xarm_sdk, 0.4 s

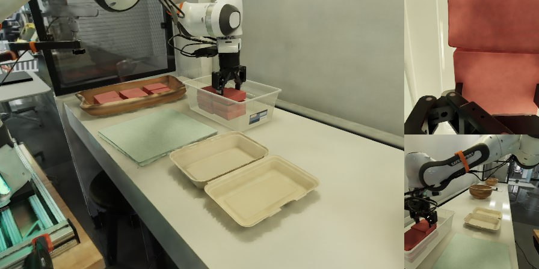R 735 -18 76, 0 0 -100, 100 -9 0, 78. Camera 25 -689 409, 58 68 -45, 75 -66 -5
arm.set_servo_cartesian([735.5, -18.0, 75.7, -179.9, 0.2, 84.9])
arm.set_gripper_position(753)

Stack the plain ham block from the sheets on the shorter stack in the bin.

arm.set_servo_cartesian([735.5, -18.0, 75.7, -179.8, 0.3, 84.7])
arm.set_gripper_position(416)
